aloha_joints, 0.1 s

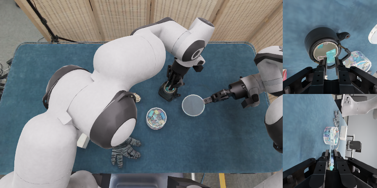R joints -18 34 -7 -111 42 83 66, 435 -268 114, -35 86 -36, -14 33 93, 10. L joints -22 45 -16 -80 8 97 -17, 499 -96 90, -39 22 -89, -87 -42 27, 17. Camera 154 1 858, 35 4 -94, 12 -99 0
[-0.390, 0.788, -0.272, -1.400, 0.145, 1.698, -0.297, 0.20, -0.317, 0.600, -0.128, -1.940, 0.742, 1.444, 1.144, 0.11]

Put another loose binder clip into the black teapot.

[-0.391, 0.790, -0.270, -1.411, 0.151, 1.729, -0.299, 0.00, -0.317, 0.600, -0.128, -1.940, 0.742, 1.444, 1.144, 0.00]
